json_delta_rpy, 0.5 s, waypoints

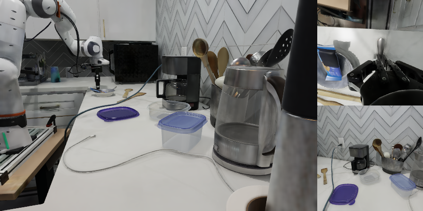R 297 492 17, -1 -2 -100, -18 98 -2, 12. Camera 564 -936 272, 10 96 -26, 99 -11 1

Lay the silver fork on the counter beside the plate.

{"arm": {"position": {"x": 3.5, "y": 8.4, "z": -0.6}, "rotation": {"roll": 1.1, "pitch": -0.8, "yaw": -1.5}, "grip": 0.30}}
